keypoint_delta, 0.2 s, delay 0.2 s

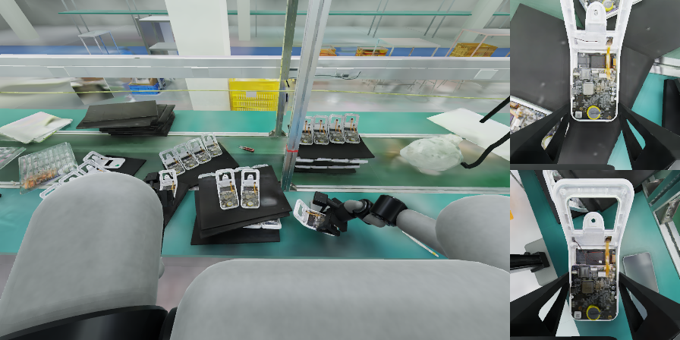R 247 614 330, -44 88 18, 38 1 93, 73. L -398 666 455, -2 85 52, 99 -7 14, 74. Base. Camera 702, 0 72 70, 100 0 0

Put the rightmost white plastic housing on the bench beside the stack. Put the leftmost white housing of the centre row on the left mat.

R532514499514502491480500478 L500502501517499502485501498 B500500501
